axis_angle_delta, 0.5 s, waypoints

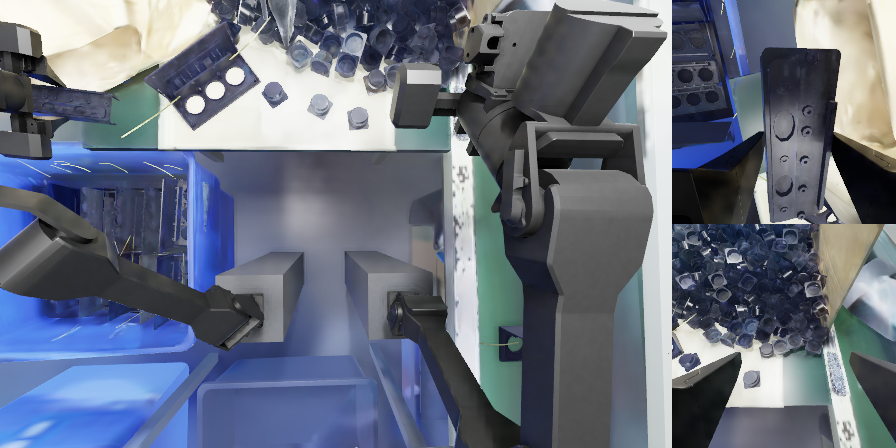R 354 -163 281, 75 0 -67, -1 -100 0, 86. L 385 455 106, 25 1 -97, 96 -11 24, 48. Camera 163 6 643, 2 -4 -100, -1 -100 4

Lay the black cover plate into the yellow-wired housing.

right position: 0.0 0.0 0.0; rotation: -0.66 -0.16 0.74 0.1; gripper: 8.6
left position: 0.0 -0.1 2.4; rotation: 0.68 -0.73 0.00 1.6; gripper: 4.3
